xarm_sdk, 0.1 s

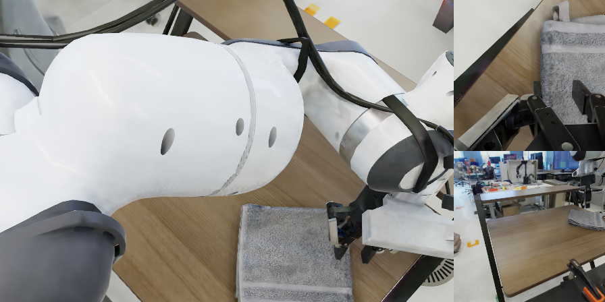R 645 -209 59, -29 -2 -96, -68 71 19, 40. Camera 309 -300 800, 36 40 -84, 74 -67 0
arm.set_servo_cartesian([645.4, -208.6, 58.6, 168.9, -12.5, -133.9])
arm.set_gripper_position(372)

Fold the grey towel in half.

arm.set_servo_cartesian([648.0, -209.0, 45.5, 169.8, -11.7, -134.6])
arm.set_gripper_position(358)
